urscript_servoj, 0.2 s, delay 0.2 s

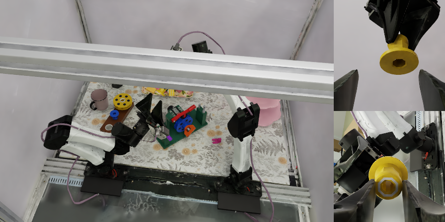R joints 34 106 119 -52 -70 15, 228 52 393, -31 93 -20, 63 4 -77, 27. L joints -81 52 18 72 -35 95, 162 84 371, 66 -55 52, 19 -54 -82, 62. Camera -585 -59 1262, 62 8 -78, 13 -99 0
servoj([0.5895, 1.8496, 2.0806, -0.9103, -1.2287, 0.2646]) # right
rq_move(174) # right
servoj([-1.4187, 0.9153, 0.3174, 1.2492, -0.6095, 1.6560]) # left
rq_move(73) # left

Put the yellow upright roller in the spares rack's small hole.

servoj([0.5954, 1.7865, 2.0187, -0.8104, -1.2370, 0.3071]) # right
rq_move(255) # right
rq_move(71) # left
